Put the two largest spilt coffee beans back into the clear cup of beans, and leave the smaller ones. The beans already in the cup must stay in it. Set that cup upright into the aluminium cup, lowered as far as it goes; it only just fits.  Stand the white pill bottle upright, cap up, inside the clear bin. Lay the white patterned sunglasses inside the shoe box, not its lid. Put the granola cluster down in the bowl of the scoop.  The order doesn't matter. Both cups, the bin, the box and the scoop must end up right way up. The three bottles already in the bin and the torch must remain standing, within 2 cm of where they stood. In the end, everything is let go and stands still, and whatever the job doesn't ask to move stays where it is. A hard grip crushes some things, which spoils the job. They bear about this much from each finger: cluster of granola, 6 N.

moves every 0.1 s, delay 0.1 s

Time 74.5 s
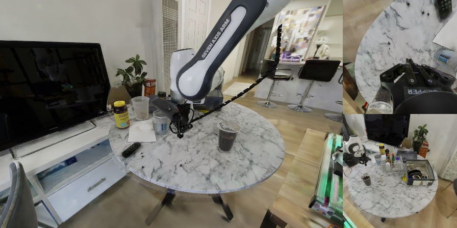C527 R517590376501600503445498583008e591446329

R611452498497488500493
R609453496496487501493
R608455494495487501493
R598463489494488502493
R587470485493490503493
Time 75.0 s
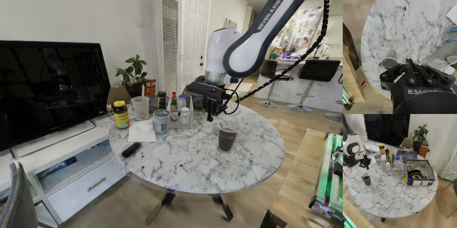C527 R551575386504600507431498573008e616429335

R566490480493491503493
R549507478493492503493
R531523477494493502493
R520534480496494501493
R514529483497496500493
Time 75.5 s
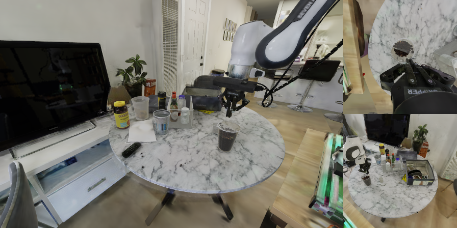C527 R566574385500600502424498565008e631424340

R512522487498498499493
R510514488
R508508487
R507504487
R507503486
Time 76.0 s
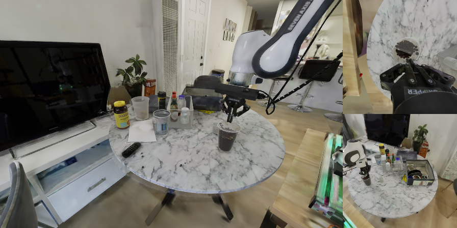C527 R567579385500600503423499563008e626425339

R507503487
R506502490
R504500494
R502498498
R500497499
